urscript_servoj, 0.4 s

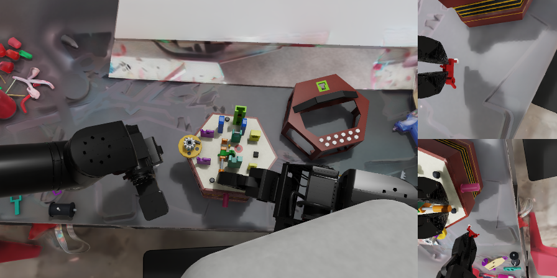R joints -44 -54 85 -129 54 5 43, 306 18 150, 28 58 -76, 13 76 63, 11. L joints -85 50 -125 -113 -34 9 -54, 378 192 68, 17 2 -98, -31 95 -3, 10. Camera 151 56 914, 31 -2 -95, -5 -100 0
servoj([-0.7715, -0.9387, 1.4917, -2.2599, 0.9407, 0.0918, 0.7482]) # right
rq_move(224) # right
servoj([-1.4832, 0.8704, -2.1879, -1.9759, -0.5848, 0.1595, -0.9435]) # left
rq_move(227) # left

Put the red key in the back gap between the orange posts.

rq_move(255) # right
servoj([-1.6800, 0.9254, -2.1100, -2.1352, -0.4880, 0.0058, -1.0818]) # left
rq_move(255) # left
